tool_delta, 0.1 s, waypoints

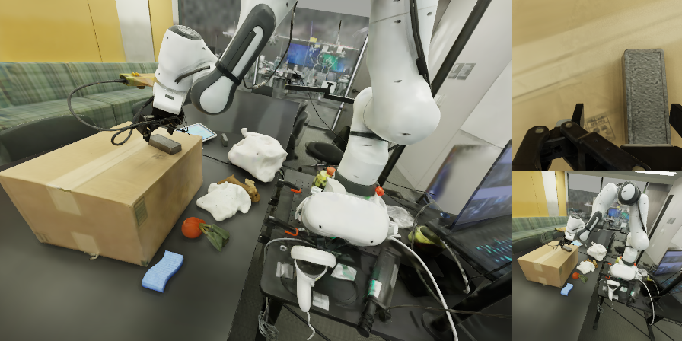R -294 293 608, -38 90 22, 49 -1 87, 88. Camera 614, 8 53 85, 99 -15 0

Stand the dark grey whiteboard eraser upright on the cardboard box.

R475528478500502500499
